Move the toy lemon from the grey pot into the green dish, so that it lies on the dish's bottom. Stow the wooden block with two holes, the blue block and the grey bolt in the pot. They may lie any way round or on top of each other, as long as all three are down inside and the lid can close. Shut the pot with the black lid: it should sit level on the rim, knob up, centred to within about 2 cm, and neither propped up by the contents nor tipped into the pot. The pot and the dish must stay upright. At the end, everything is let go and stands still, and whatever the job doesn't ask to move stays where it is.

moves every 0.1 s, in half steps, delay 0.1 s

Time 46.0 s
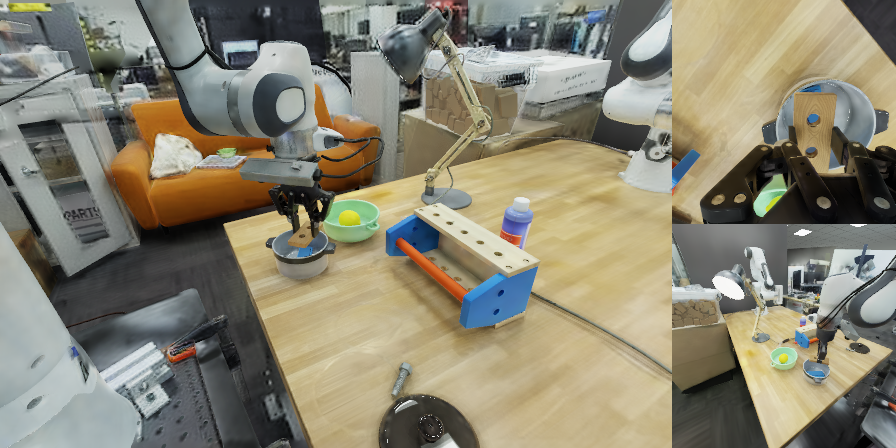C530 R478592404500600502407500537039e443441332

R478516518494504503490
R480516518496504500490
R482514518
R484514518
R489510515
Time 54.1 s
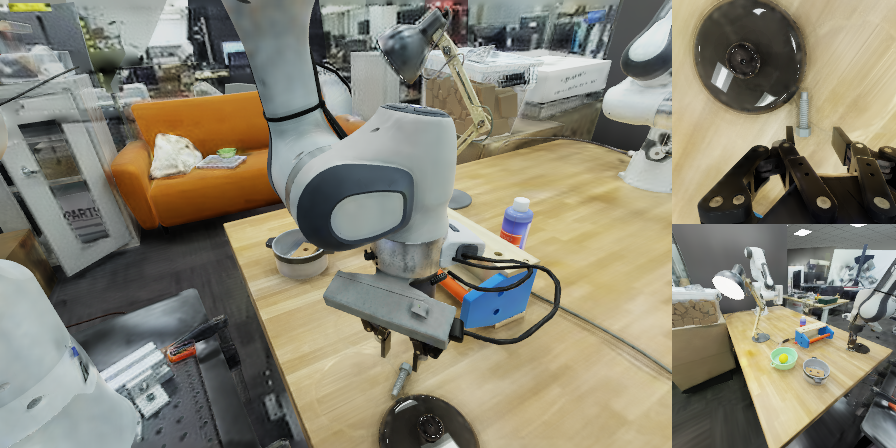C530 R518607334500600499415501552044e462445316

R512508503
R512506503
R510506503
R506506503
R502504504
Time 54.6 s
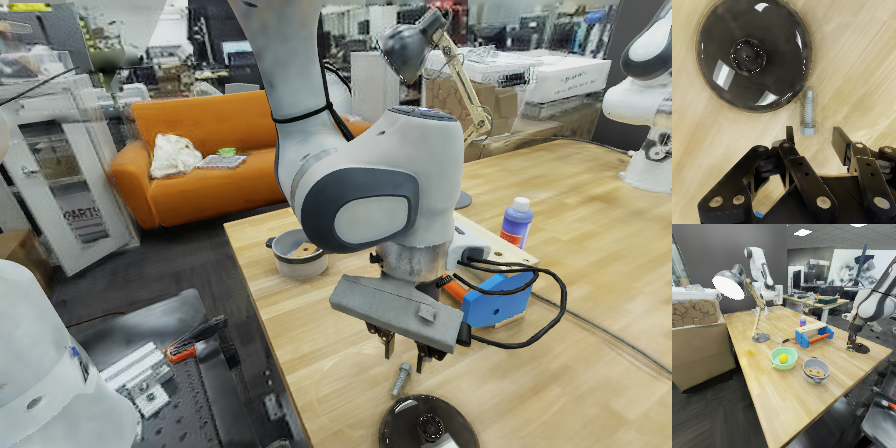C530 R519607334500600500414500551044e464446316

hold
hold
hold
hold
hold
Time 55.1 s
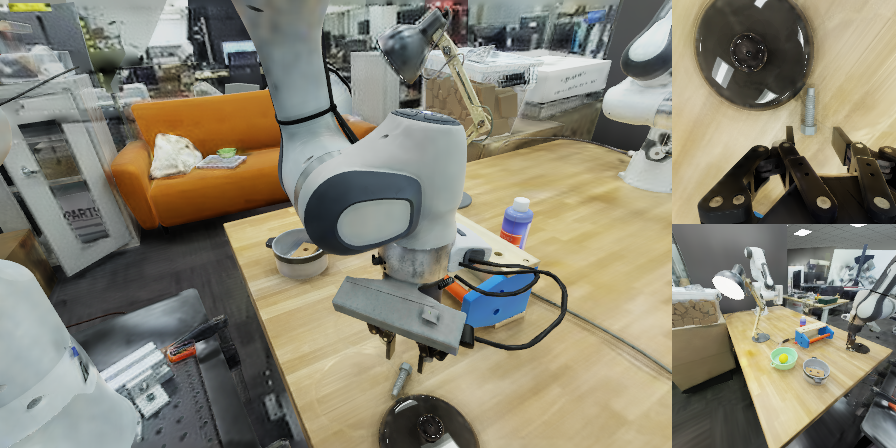C530 R520608335499600500414499551044e465446316

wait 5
R502506498
R504516498500502500500
R504524496
R504530498
R504530498
R502526498
R504518498
R506512497
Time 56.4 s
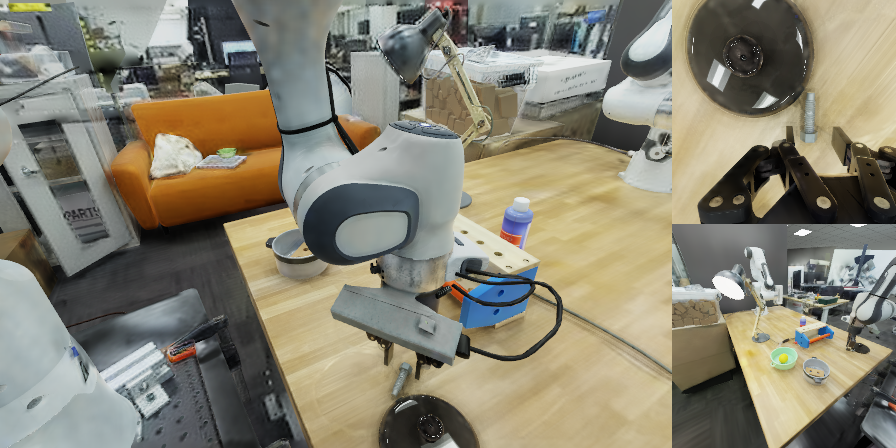C530 R519611334499600500414499551044e467448316

R506508499
R506508499
R506508499
R506508499
R504506500500500498460
R502504500500500498460
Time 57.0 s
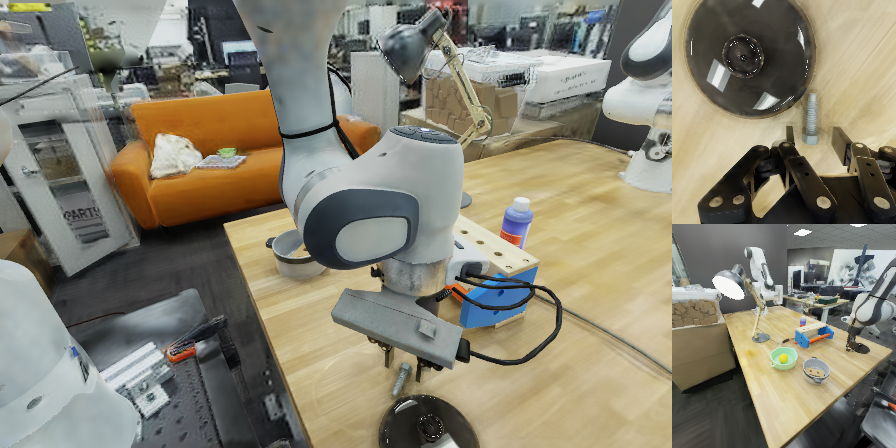C530 R519612334499600500414499551043e468449316

R500502500498500500460
R500500500498500500468
R500498500498500500478
R500498500498500500482
R498498500498500500482
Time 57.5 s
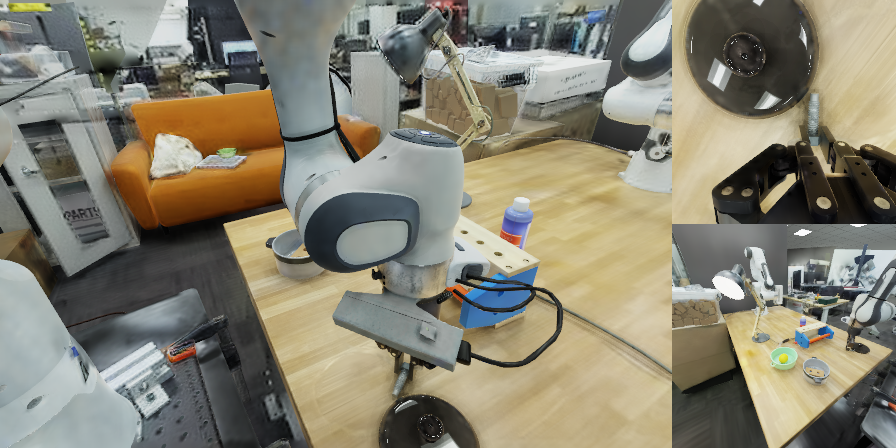C530 R520613334500600500414500551018e469449317

R498498500498500500482
hold
hold
hold
hold
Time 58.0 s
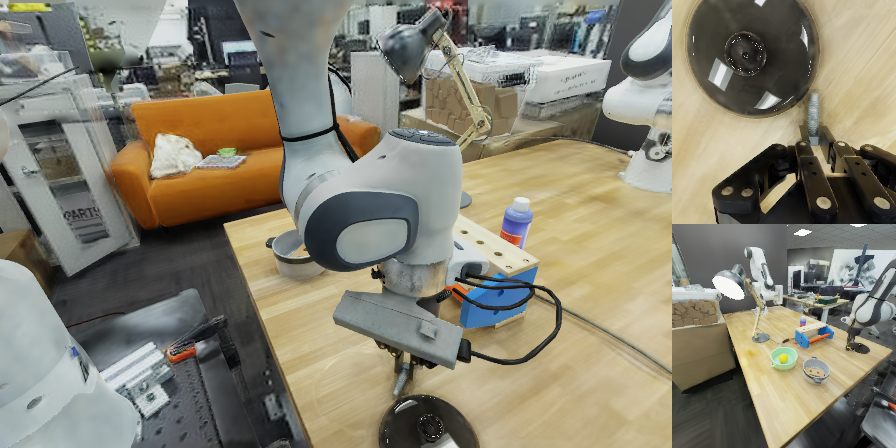C530 R520613334500600500414500551018e468449317

R490468499
R484438497
R470428523
R458424546
R444432565
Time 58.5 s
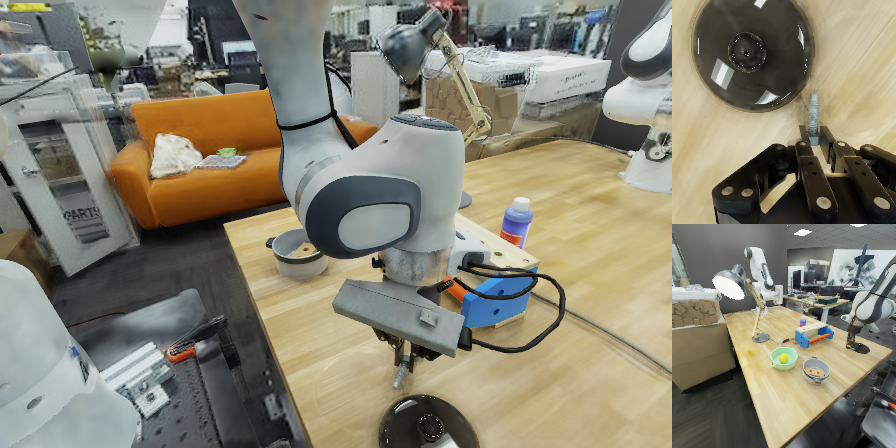C530 R520608336500600499414500552018e465447317

R449450553500502500490
R449462555
R449470557
R446472565
R455476552
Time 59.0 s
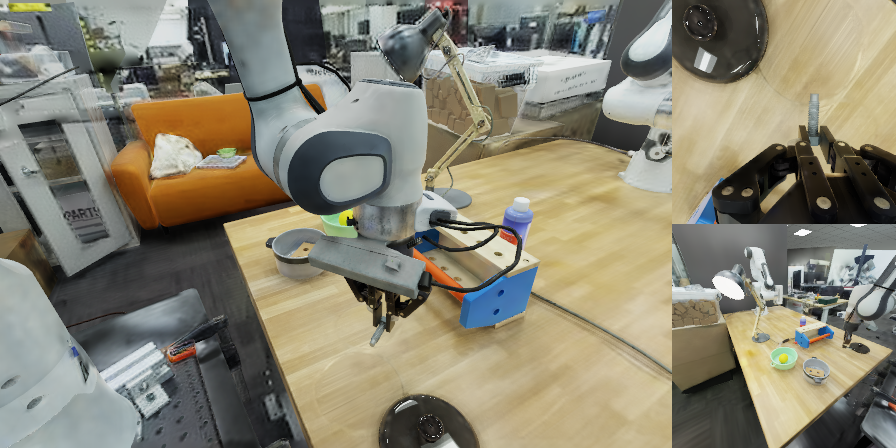C530 R512602349500600499415500552018e456442319

R451476557
R451476561
R446474571502502500490
R453476558
R453476562
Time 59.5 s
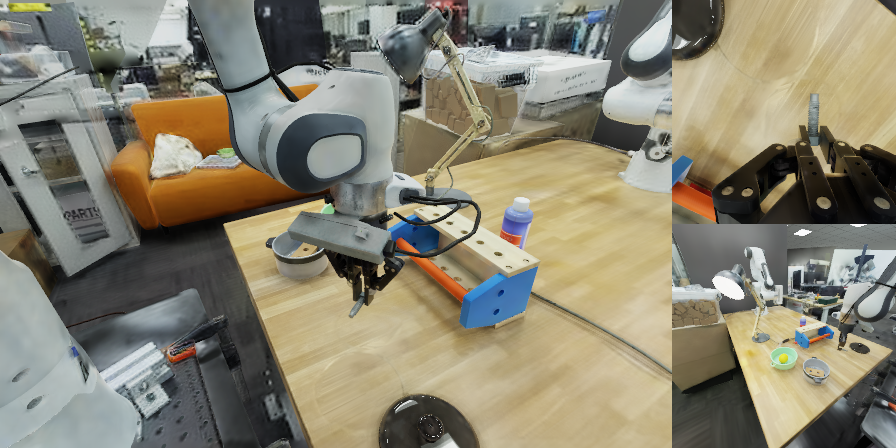C530 R505599361500600500415500553018e451441323

R454476564
R451474575500502502490
R461478562
R462478564
R460478566
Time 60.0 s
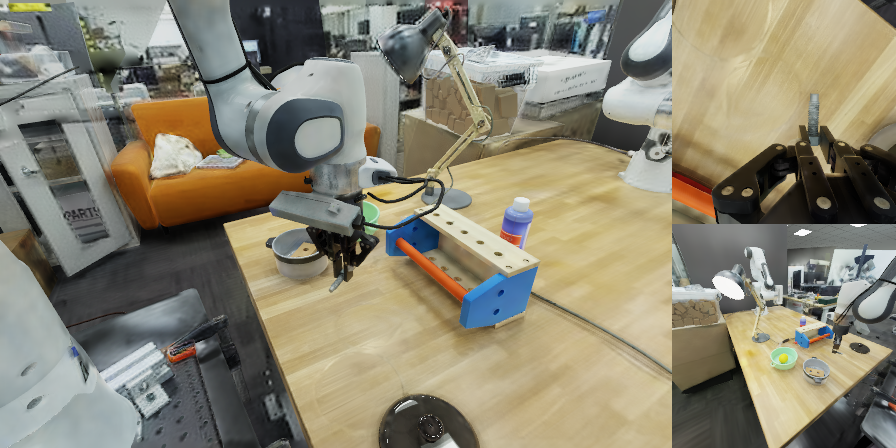C530 R497597374500600500415500553018e447440326

R455476576498502500490
R462480564
R462480566
R462482568
R459482576
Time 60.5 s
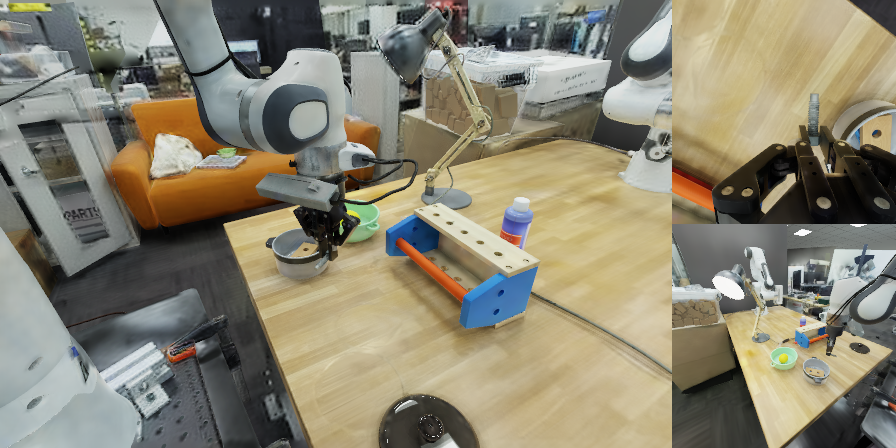C530 R490594387500600500416500554018e444440328

R464486564500502502490
R462490568
R464494566
R464498566
R467500561
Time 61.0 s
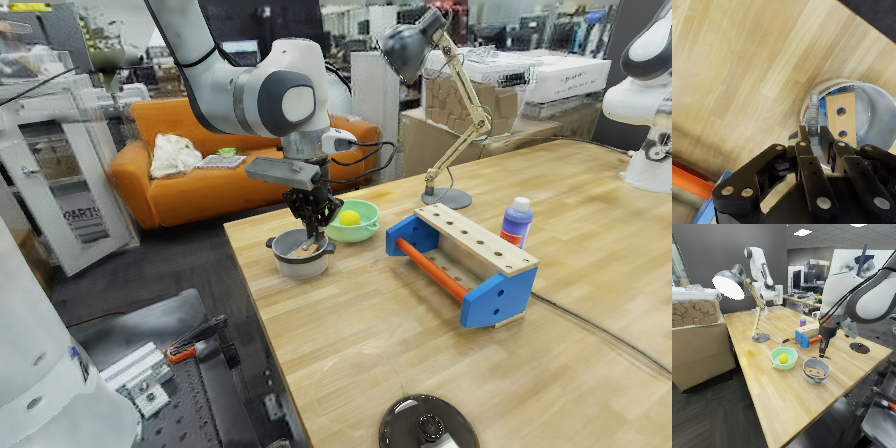C530 R483591399500600500416500555018e442441331

R474504549
R481510538
R485516530
R486520525
R486520523498502502490
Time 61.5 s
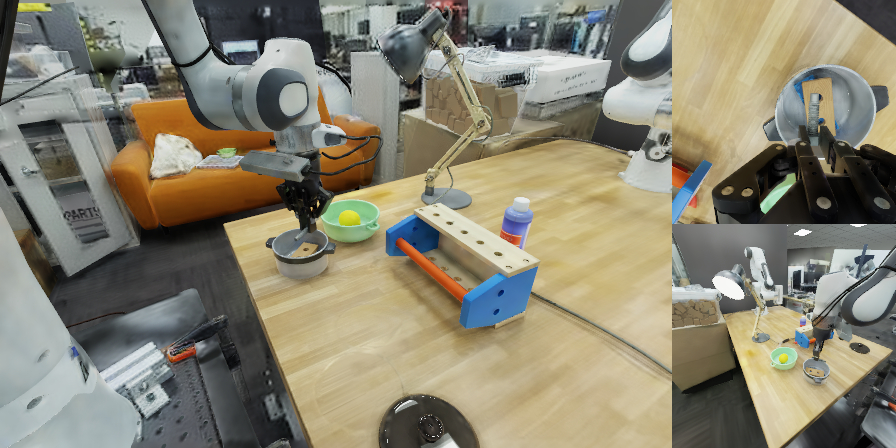C530 R479591407500600500416500555018e442442334

R488518523
R488516523
R488516523
R490514521
R491512517
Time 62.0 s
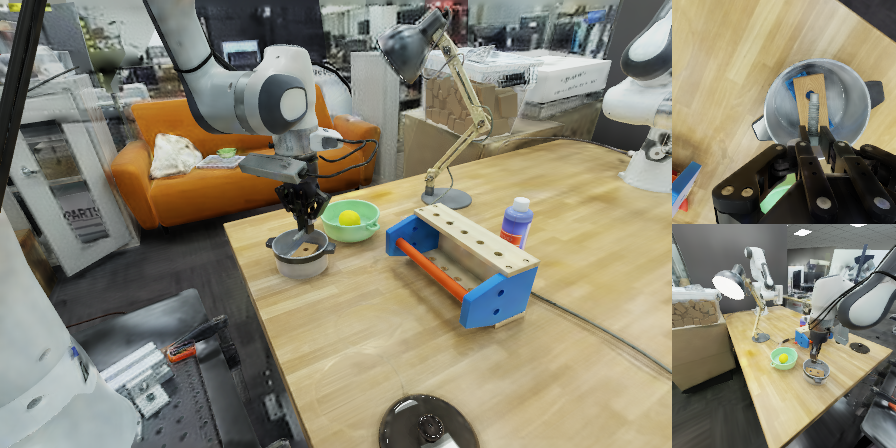C530 R478593410500600500417500556018e443444337

R493508513
R495506509
R497504506
R497504506
R496504504
R496504504
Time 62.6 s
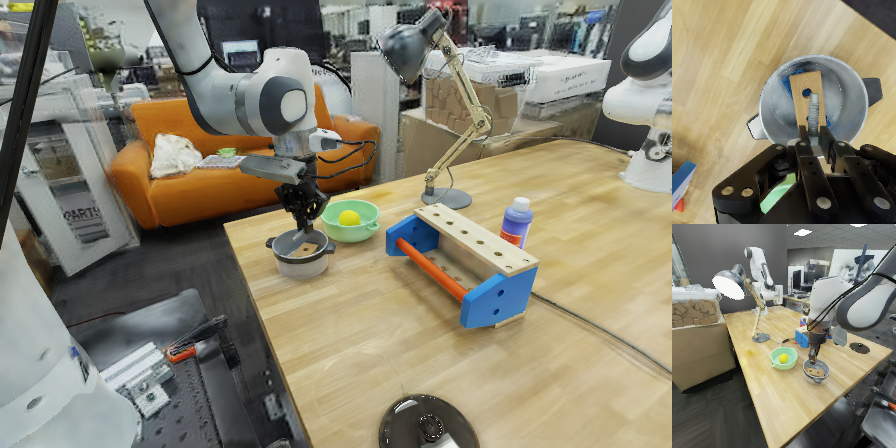C530 R477594411500600500417500556018e443445338

R496504502
hold
hold
hold
R504498498
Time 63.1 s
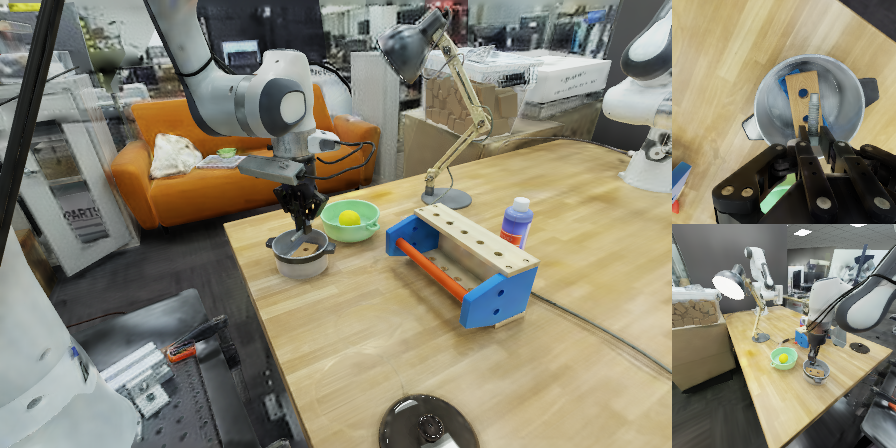C530 R476595412499600500417500556018e443445339

hold
hold
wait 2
R500524504
R503550508
R503564508
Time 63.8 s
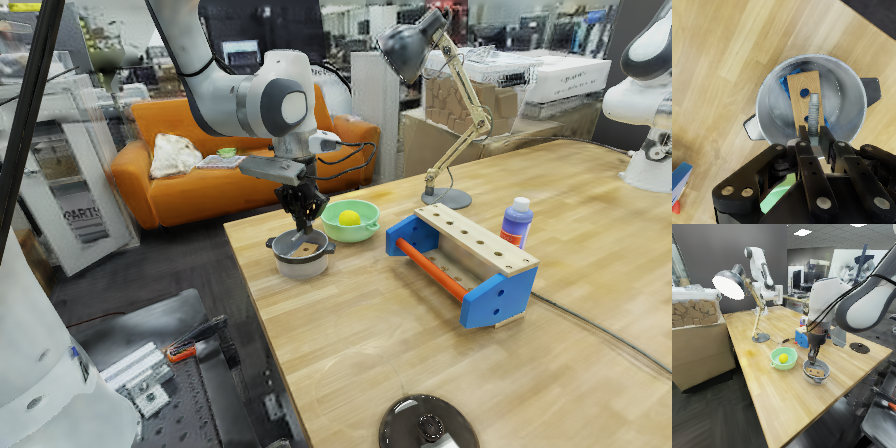C530 R477595411499600499417500556018e444446339

R503568508
R505552510
R507534509
R511518509
R511508507
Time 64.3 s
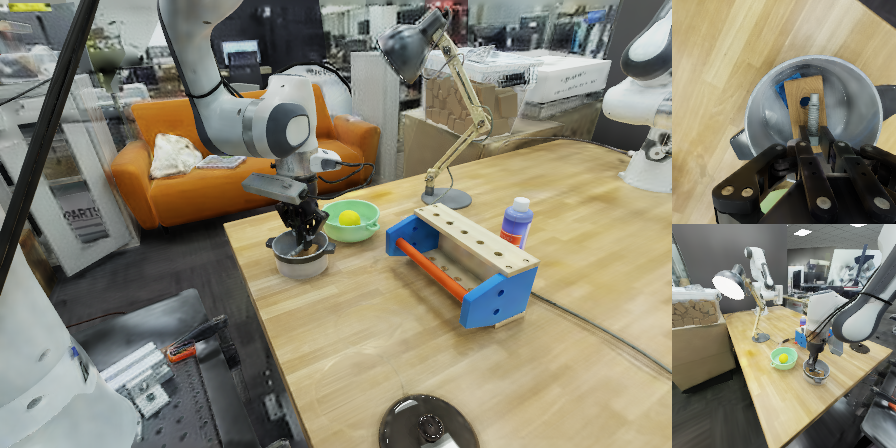C530 R476605412498600498417499555018e447450344

R511504505504502496515
R508502503504502496515
R508502503502500496515
R508504501502500496508
R506504501
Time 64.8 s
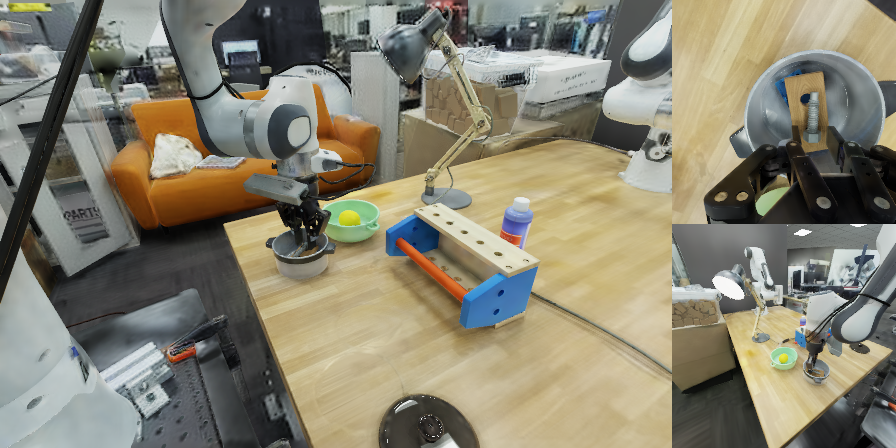C530 R477605412498600499417499555033e448451345

R502504502
hold
hold
hold
hold
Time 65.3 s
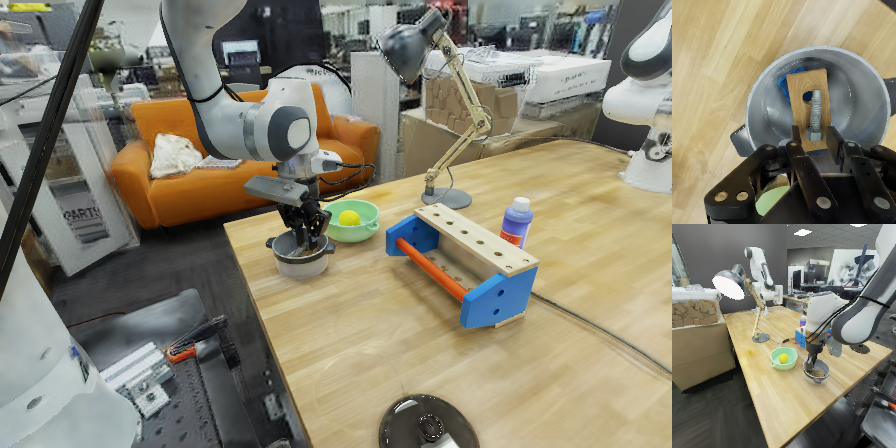C530 R477605413500600499417500555032e447451345

hold
R497470492
R493440487
R503410464
R511386439498502502500
R520404410
R524428393
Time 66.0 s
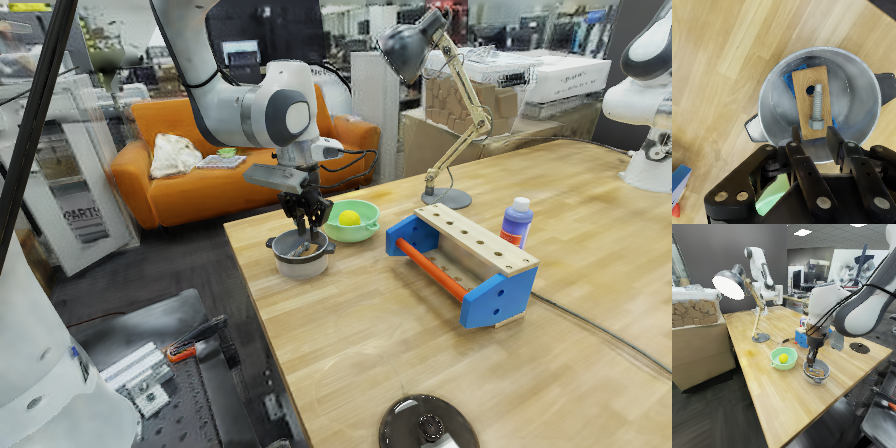C530 R479597411501600500418501557032e445447341

R526456383
R512476409
R514484412500498504505
R518488414500498504505
R526488405
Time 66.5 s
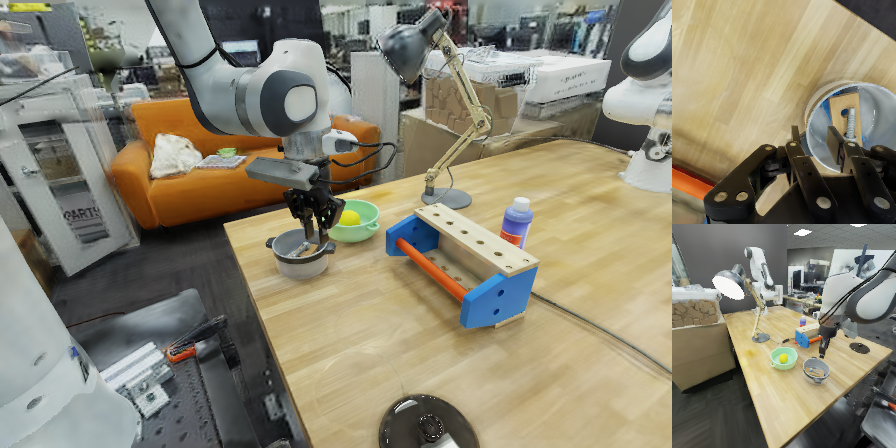C530 R485592395501600498419501558035e442441330

R521488426
R523486424
R523486422
R528488409
R520488428
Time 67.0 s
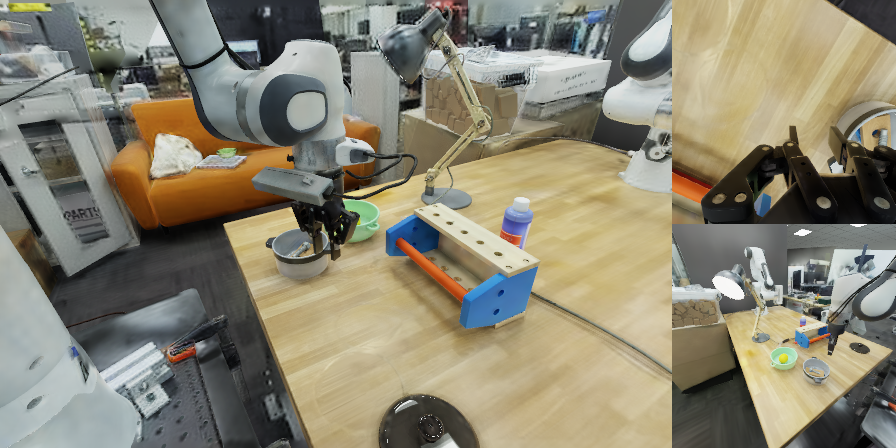C530 R491592382500600498419501559037e442439325

R521488424
R523488422504498500500
R528488411
R522486430
R521486426504496502506
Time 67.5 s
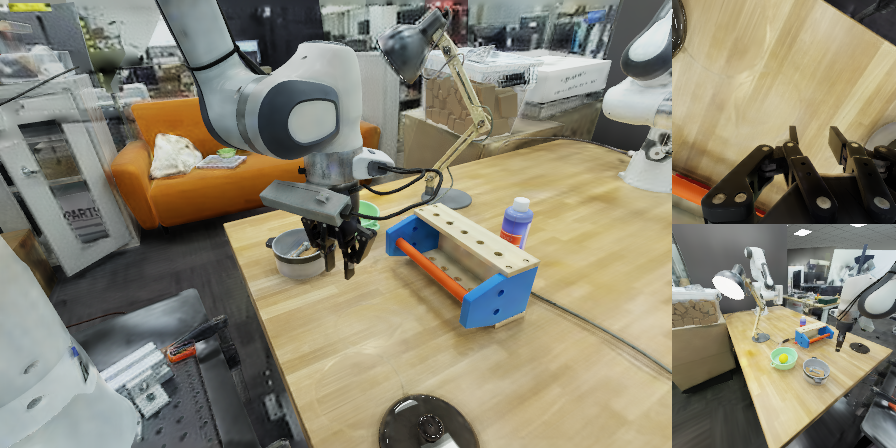C530 R497593368500600498420501560037e443438321

R523488424504496502506
R528488413504496502505
R522488430
R522490428
R523490426
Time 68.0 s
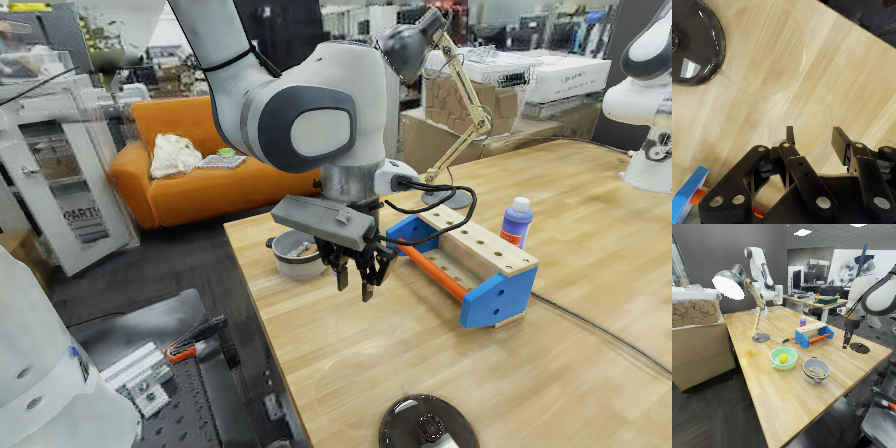C530 R503593355499600498420501560044e444437317

R528490415
R522490432
R522490430504498500500
R524490428
R529490417
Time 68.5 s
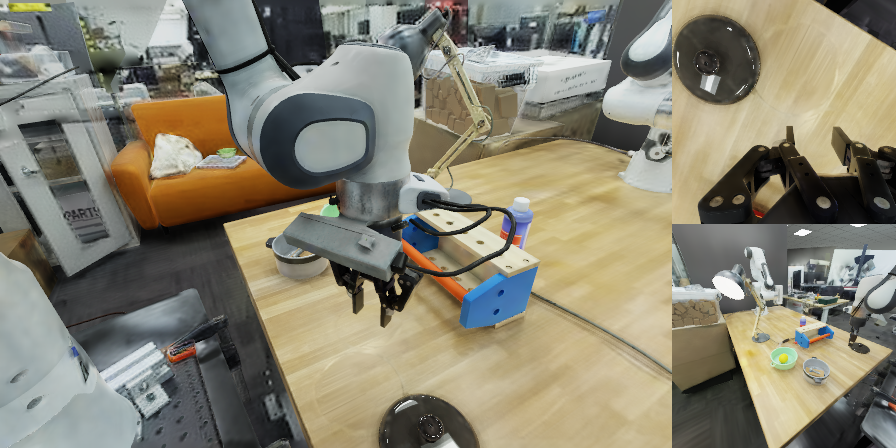C530 R508593342499600498420501560044e445437314

R520490434
R522492430504498500506
R524492428504496500506
R531494417504496500505
R524494436
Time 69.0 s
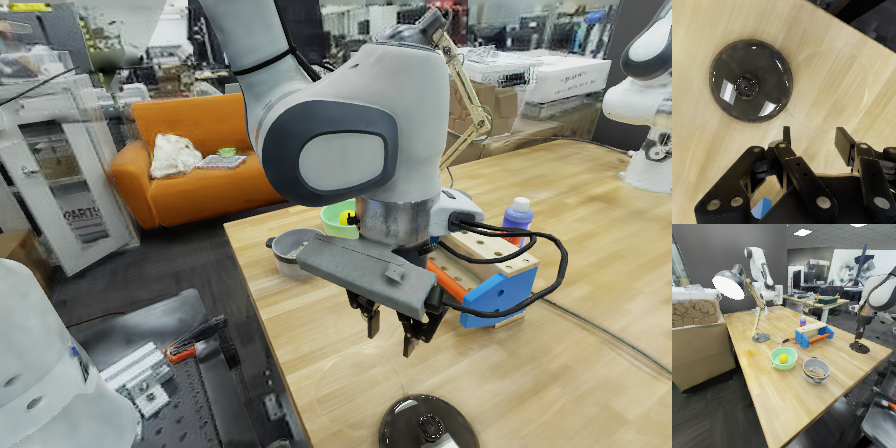C530 R514593329499600498421501561050e447437311

R526504435
R529512439
R531520439504498500500
R531524441
R526520457
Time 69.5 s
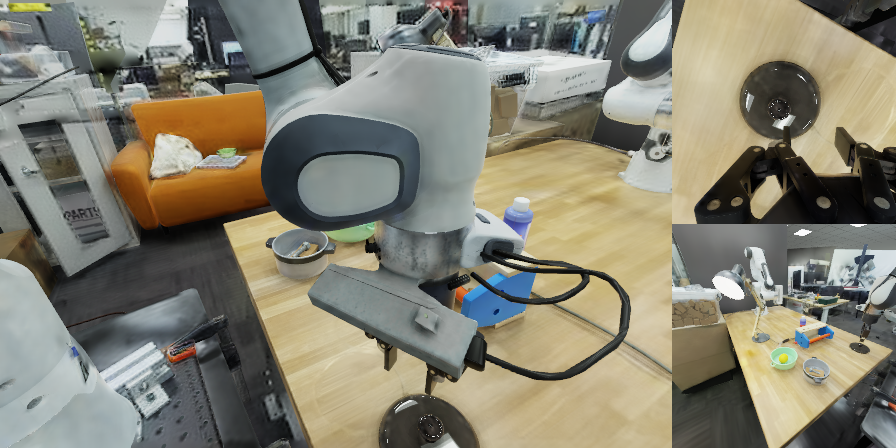C530 R518594317500600499421501561050e449437308

R520524472
R516526482
R513528487
R511528489
R511526491
